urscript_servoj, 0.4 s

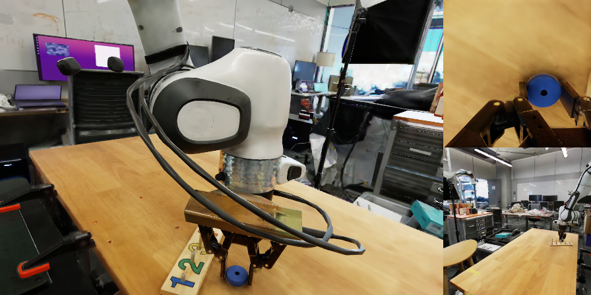R joints -47 26 9 -137 -13 163 -59, 396 -292 14, 0 0 -100, -53 85 0, 38. Camera 124 -507 340, 67 68 -31, 73 -68 8
servoj([-0.8269, 0.4538, 0.1583, -2.3933, -0.2194, 2.8462, -1.0353])
rq_move(141)

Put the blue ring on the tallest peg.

servoj([-0.8430, 0.2905, 0.2236, -2.4473, -0.1485, 2.7384, -1.0525])
rq_move(194)
